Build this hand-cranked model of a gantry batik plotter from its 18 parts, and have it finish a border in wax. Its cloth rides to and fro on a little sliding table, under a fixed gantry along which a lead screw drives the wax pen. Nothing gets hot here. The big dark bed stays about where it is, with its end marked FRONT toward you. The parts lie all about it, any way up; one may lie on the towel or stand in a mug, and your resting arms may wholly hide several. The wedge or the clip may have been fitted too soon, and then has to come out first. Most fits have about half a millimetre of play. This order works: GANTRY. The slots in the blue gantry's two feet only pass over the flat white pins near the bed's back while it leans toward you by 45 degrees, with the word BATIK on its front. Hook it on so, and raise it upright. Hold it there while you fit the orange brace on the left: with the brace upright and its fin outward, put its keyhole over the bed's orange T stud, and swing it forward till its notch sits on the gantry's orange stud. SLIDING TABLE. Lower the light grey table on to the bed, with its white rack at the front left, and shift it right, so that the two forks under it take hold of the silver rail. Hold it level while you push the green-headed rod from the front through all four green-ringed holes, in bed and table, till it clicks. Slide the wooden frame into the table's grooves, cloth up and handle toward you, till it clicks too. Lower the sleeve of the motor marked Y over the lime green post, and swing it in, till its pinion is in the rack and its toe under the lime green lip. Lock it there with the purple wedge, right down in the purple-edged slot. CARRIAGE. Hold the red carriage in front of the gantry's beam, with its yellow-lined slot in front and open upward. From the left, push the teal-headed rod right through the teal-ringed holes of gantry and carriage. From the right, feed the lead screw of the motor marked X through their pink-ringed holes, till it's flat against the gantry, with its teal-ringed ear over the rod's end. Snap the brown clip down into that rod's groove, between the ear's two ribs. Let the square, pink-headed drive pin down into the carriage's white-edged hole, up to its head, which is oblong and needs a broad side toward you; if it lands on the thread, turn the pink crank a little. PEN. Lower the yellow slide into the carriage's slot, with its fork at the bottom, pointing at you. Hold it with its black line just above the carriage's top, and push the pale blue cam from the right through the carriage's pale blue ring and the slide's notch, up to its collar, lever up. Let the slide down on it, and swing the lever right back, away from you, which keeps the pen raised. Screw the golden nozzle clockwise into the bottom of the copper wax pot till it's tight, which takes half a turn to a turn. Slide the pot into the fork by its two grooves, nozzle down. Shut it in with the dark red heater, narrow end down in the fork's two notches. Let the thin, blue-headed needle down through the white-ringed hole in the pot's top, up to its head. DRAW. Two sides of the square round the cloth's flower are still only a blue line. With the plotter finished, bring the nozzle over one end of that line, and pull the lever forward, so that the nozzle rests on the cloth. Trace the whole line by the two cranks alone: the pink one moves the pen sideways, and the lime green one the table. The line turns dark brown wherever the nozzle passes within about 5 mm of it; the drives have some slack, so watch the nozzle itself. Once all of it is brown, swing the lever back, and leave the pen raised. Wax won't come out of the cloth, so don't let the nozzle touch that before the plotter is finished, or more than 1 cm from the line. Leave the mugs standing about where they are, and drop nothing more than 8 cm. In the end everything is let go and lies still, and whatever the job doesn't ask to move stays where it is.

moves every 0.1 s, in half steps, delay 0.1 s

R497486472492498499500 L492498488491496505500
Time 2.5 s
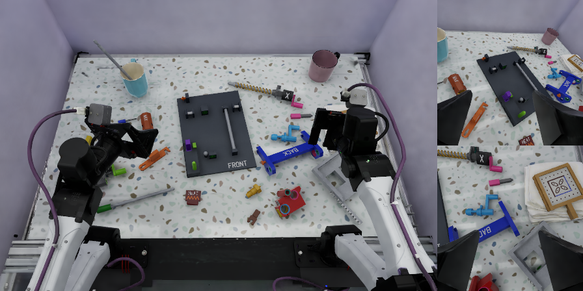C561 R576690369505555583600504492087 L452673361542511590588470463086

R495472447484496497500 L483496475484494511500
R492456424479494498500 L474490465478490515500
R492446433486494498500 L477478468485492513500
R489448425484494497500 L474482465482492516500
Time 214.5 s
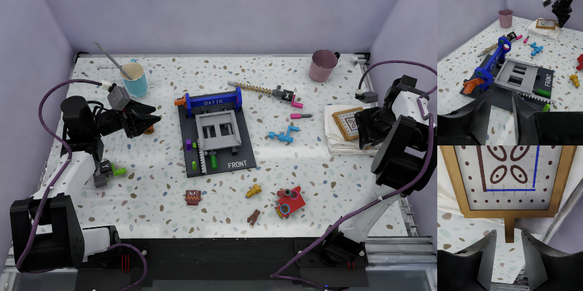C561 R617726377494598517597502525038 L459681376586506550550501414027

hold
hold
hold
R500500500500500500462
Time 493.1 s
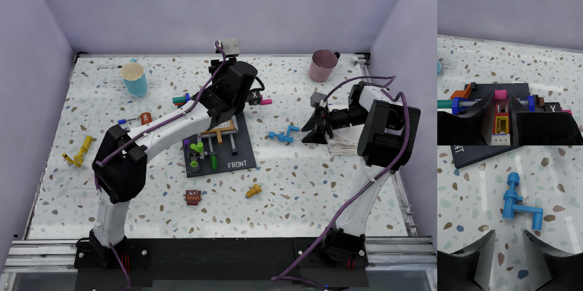C561 R566724384413550504511511599042 L503680410484528595599501516015

L500504500
L500504500
L500504500
L500504500
L505478485508502501490
L511452470517504501490
L509464475515502500490
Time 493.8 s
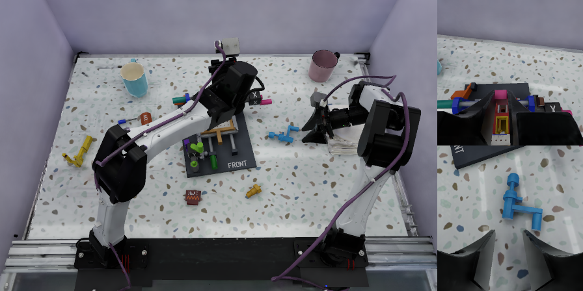C561 R566724384413550504511510599042 L502679410485527595599501515015

L507482483513502501490
L505510498506498501490
L498534504500498504490
L498536504499498506490
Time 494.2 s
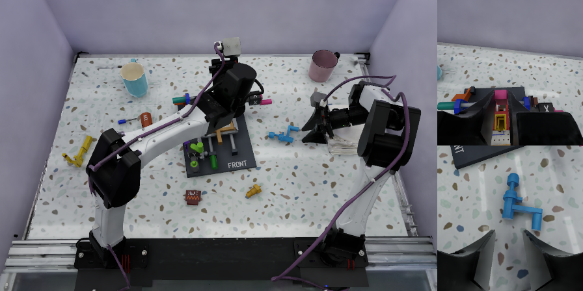C561 R566724384413550504511510599042 L504675407487522597599499514015

L496538505498498506490
L494542504497496507490
L493544506497496507490
L494548504497496507490
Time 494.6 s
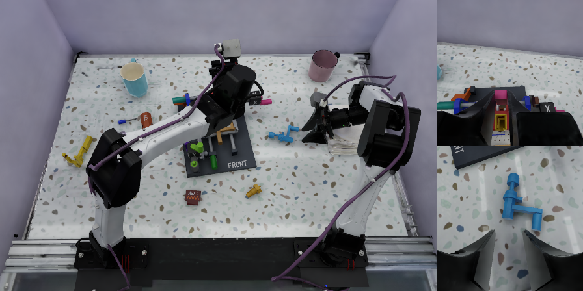C561 R566724384413550504511510599042 L504676407486522597599499514015

L494546504497496507490
L496542505497496507490
L496536505498496506490
L496536505498496506490
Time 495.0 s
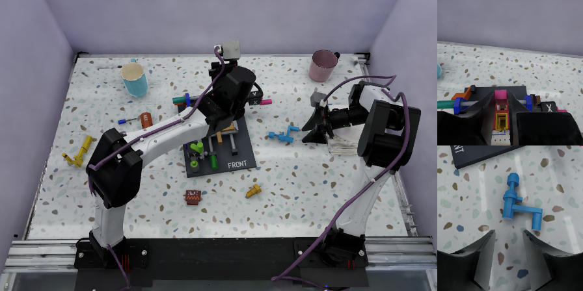C561 R566724384413550504511510599042 L503677407486522597599499514015

L498536506498498506490
L498538506495498507490
L498536504495498507490
L498528504496498505490
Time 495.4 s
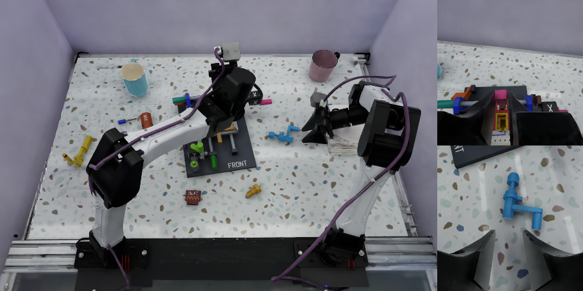C561 R566724384413550504511510599042 L503679407485522596599500515015

L497518503
L497508501
hold
hold
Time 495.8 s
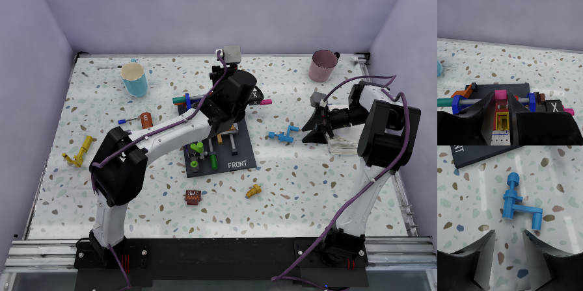C561 R566724384413550504511510599042 L503682408484523596599502516015

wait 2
L502498494488502497490
L502498490476504496490
L503494488470504494490
L504492486466504492490
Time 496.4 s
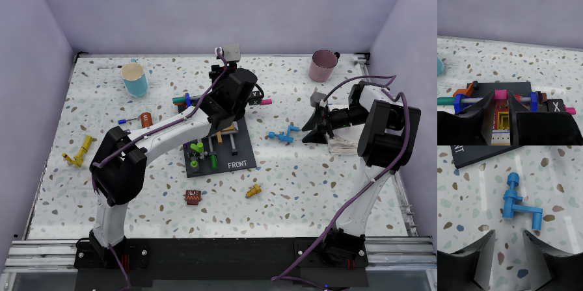C561 R566724384413550504511510599042 L502679408484529594599502516015

L504502482464504493490
L502512481462504497490
L498516480462504497490
L495514476462502497490
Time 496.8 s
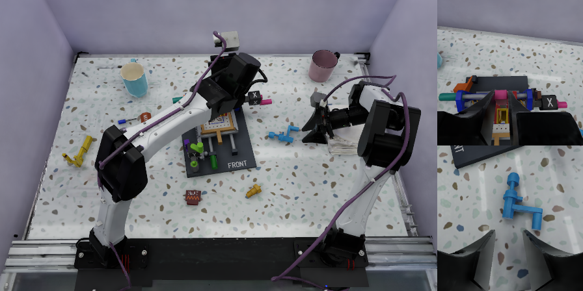C561 R566724384413550504511510599042 L503678408485542590599501515015

L500498485469502491490
L506482496477502488490
L505492493485502489490
L502508490489502491490
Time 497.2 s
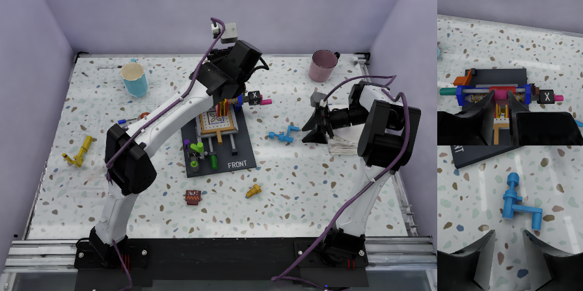C561 R567724384413550504511510599042 L503675409487549586599498516015

L499524482490502498490
L498526484492502499490
L499514487494502498490
L500504491
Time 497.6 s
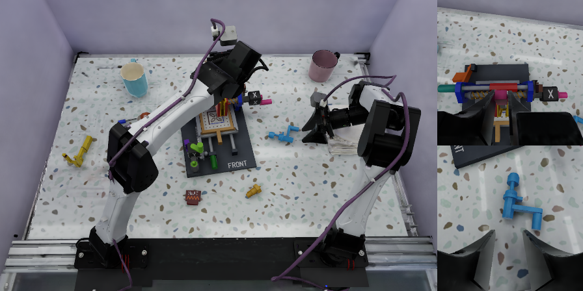C561 R566724384413550504511510599042 L502682408485553583599503516015

L502494494500502496490
L503494497
L503490499502500496490
L503488499
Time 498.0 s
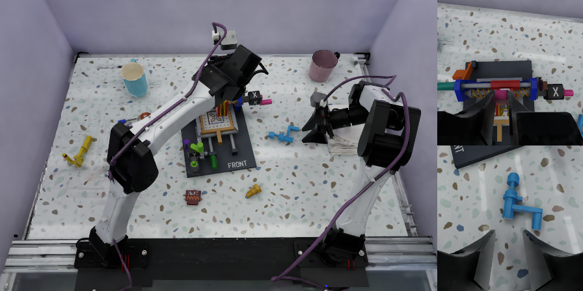C561 R566724384413550504511510599042 L502684407485554583599503516015

L503488499
L503488499
L503488499
L503488499
L503486499
L503488499
L503488499
L503488499
L503488499
L501490498
L501494498
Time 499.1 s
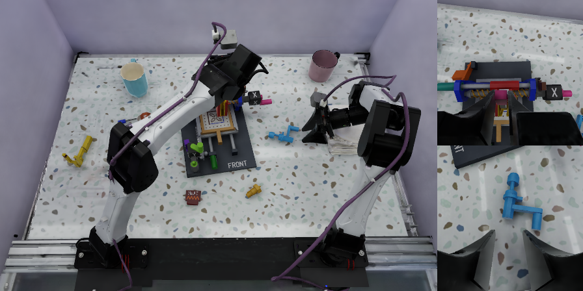C561 R566724384413550504511510599042 L503683408486553583599502516015

L499496497
L499496497
L499496497
L499496497
L499496497
L499496497
L499496497
L499496497
L499496497
L499496497
L503494499500500496490
L506494501497500492490
L506506501496500494490
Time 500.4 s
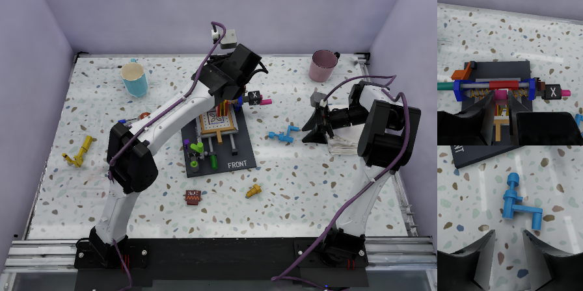C561 R566724384413550504511510599042 L503683407486554583599501516015

L505516504
L502532505
L498528504
L497518501499500497490
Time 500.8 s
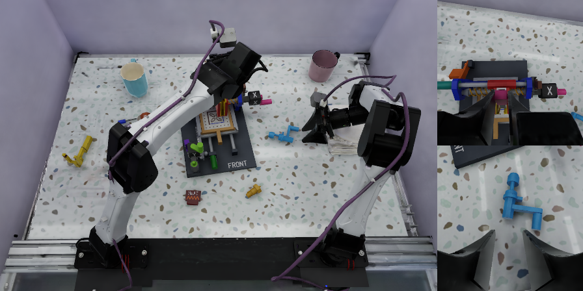C561 R566724384413550504511510599042 L503683407487555582599499516015

L497516503500500500490
L498520506501500503490
L499522508500498504490
L499520508
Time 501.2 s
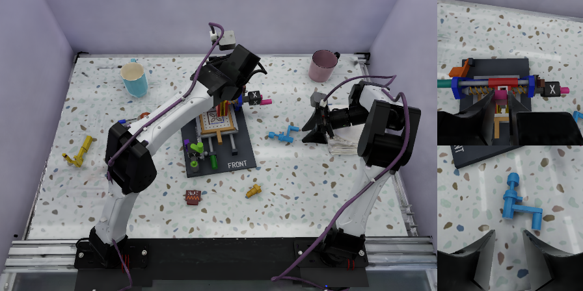C561 R566724384413550504511510599042 L503684407488556582599499515015

L499518508
L499518508
L499518508
L499518508
L499518508
L499518508
L499518508
L497518507
L498520506
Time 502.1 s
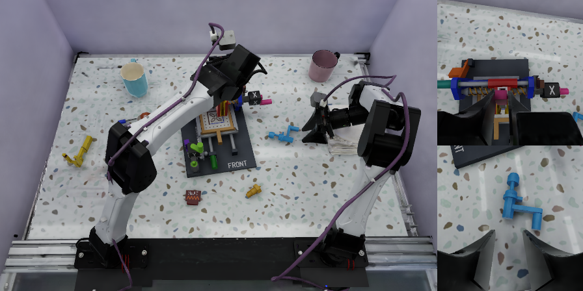C561 R566724384413550504511510599042 L503684407487555583599499516015

L498518504
L497514501
L498510499
L498506499
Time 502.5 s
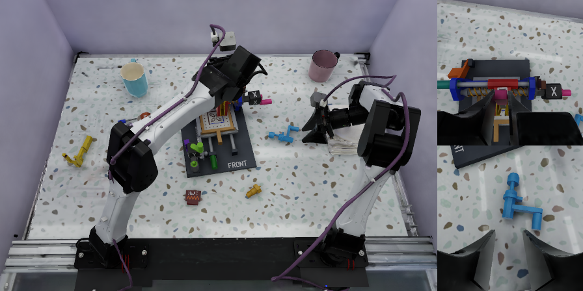C561 R566724384413550504511510599042 L503686408486555582599500516015

hold
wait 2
L498486499497502503490
L496474498494504504490
L500452511502502501490
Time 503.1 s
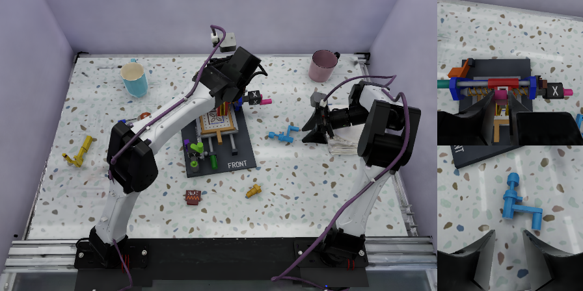C561 R567724384413550504511510599042 L503686408486556582599502516015

L503432519509502495490
L505426513518500493490
L508426506527500494490
L507442499531500498490
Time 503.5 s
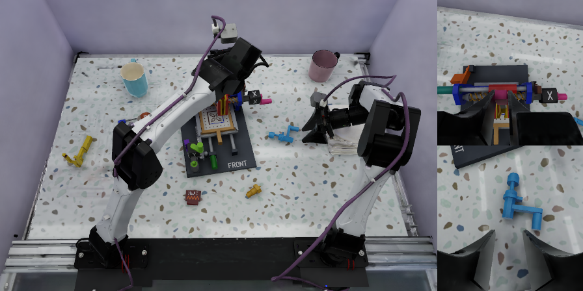C561 R567724384413550504511510599042 L503680411486552584599501516015

L505446493535500500490
L502446496538500499490
L503442499538500497490
L502442501539498495490
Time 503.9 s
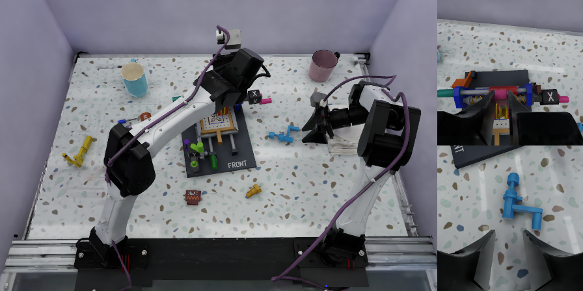C561 R567724384413550504511510599042 L504680409486541590599503514015

L500444500537498494490
L496460500533498495490
L490470502527498494490
L489474506520498494490
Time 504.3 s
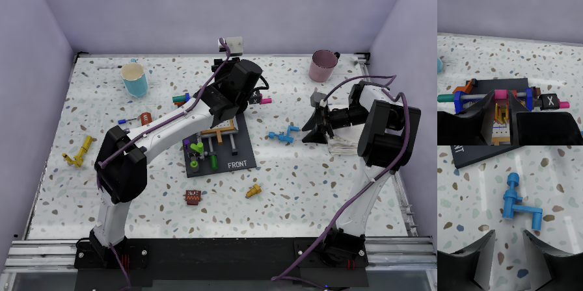C561 R567724384413550504511510599042 L504679408486529594599503514016

L491482507513498495490
L491488507508498497490
L492494503
L492500503501500498490
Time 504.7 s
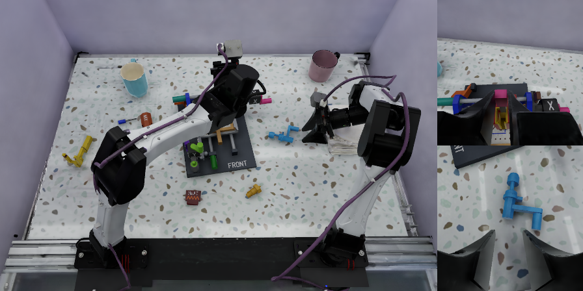C561 R567724384413550504511510599042 L504679408485525596599501515016

L495506502
L495512502
L495512502
L495512502
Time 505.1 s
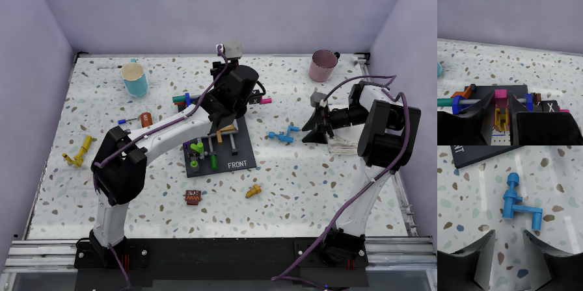C561 R567724384413550504511510599042 L504679409484524596599500516016

L496510500
L496510500495502502490
L496510500495502502490
L496510500495502502490
L496510500495502502490
L496510500495502502490
L496510500
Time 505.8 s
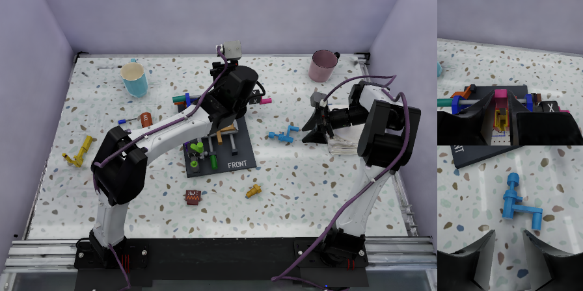C561 R567724384413550504511510599042 L504680409485524596599501516016

L496508500
L496504500
hold
hold
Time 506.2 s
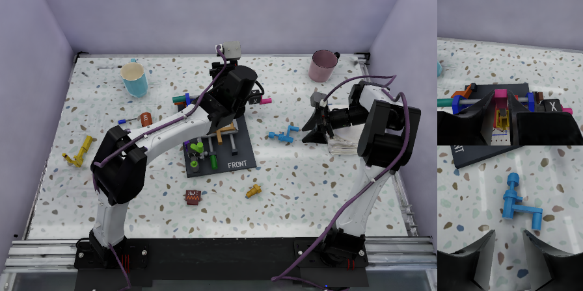C561 R567724384413550504511510599042 L503681409485526595599502515016

hold
hold
L498472495502498496490
L496448489502498494490
L498436490505498493490
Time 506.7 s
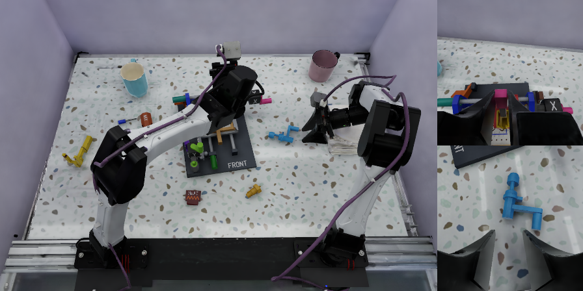C561 R567724384413550504511510599042 L502681408484528595599504515016

L502418494511498490490
L508402501521498487490
L510388507531498485490
L510406502536500487490
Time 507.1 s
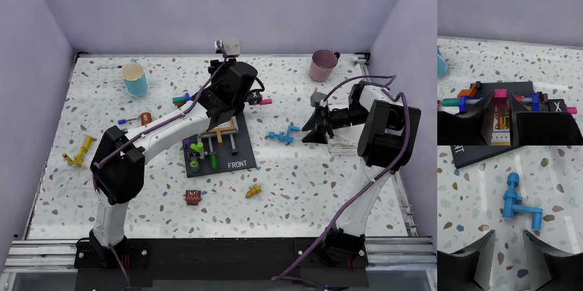C561 R567724384413550504511510599042 L501679409483527595599505516015

L511422496537500490490
L508432491541500492490
L510432487541500492490
L515436491541500492490
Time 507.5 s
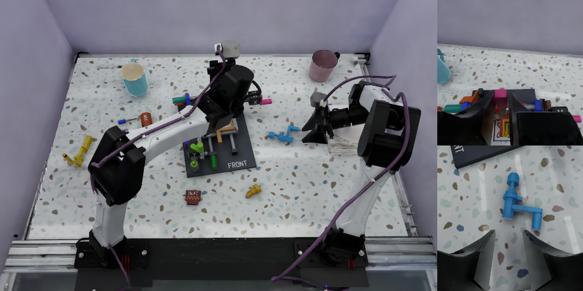C561 R567724384413550504511510599042 L499680410481517597598507518015

L520438489537502490490
L525440487533504488490
L526450485529504489490
L526460485524504491490
